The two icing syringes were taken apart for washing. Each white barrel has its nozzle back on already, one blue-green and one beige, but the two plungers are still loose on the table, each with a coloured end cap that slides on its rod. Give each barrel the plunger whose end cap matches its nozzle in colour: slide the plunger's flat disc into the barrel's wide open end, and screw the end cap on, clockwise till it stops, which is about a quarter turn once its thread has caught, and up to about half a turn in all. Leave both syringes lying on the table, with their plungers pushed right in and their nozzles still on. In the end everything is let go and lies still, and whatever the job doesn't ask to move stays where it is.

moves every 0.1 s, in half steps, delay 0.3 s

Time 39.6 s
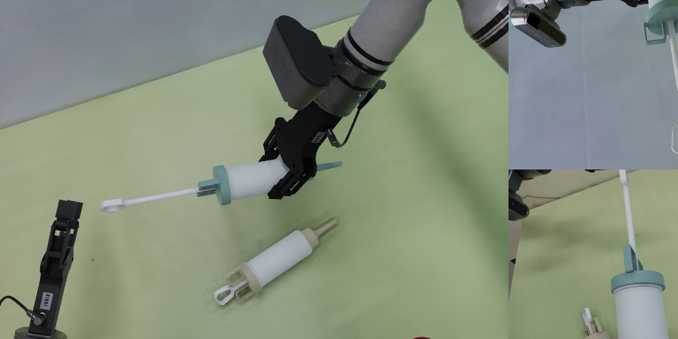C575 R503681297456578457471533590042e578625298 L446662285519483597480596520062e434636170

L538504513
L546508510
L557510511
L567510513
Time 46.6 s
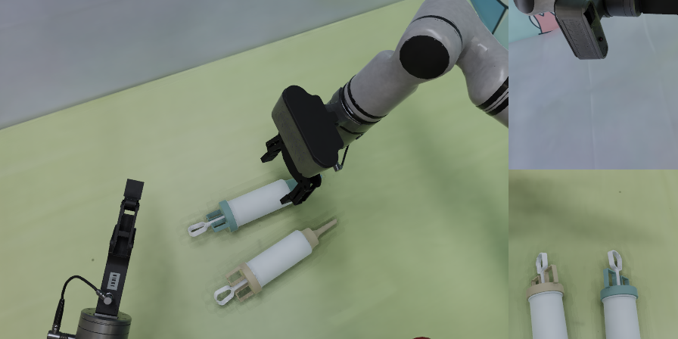C575 R507702303457588480459501591061e585635290 L464659290519483597480596521062e441641168

done
